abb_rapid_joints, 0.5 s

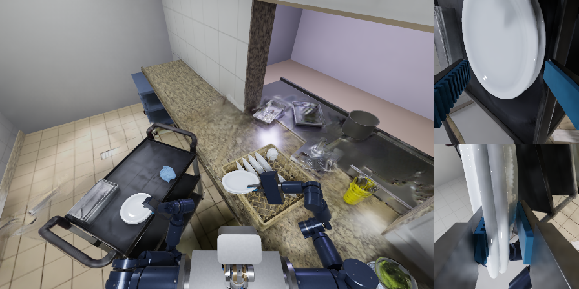R joints 158 -86 60 107 65 -92 -60, 419 -107 324, 29 80 -53, -55 -31 -77, 17. L joints -103 -113 123 -117 79 122 41, 388 485 140, 28 68 -67, -26 -62 -74, 60. Camera -94 40 1181, 70 3 -71, 1 -100 -3
T_ROB_R: MoveAbsJ [157.6,-86.1,60.0,106.9,64.8,-92.2,-60.3], vmax, fine, tool0;
T_ROB_R: g_MoveTo 17.1;
T_ROB_L: MoveAbsJ [-103.4,-113.1,122.5,-117.1,78.6,122.1,40.9], vmax, fine, tool0;
T_ROB_L: g_MoveTo 59.7;

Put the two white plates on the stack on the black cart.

T_ROB_R: MoveAbsJ [157.3,-86.4,59.8,107.1,64.5,-91.5,-62.5], vmax, fine, tool0;
T_ROB_R: g_MoveTo 0.0;
T_ROB_L: MoveAbsJ [-103.8,-113.2,122.5,-117.2,78.2,122.1,41.2], vmax, fine, tool0;
T_ROB_L: g_MoveTo 59.3;
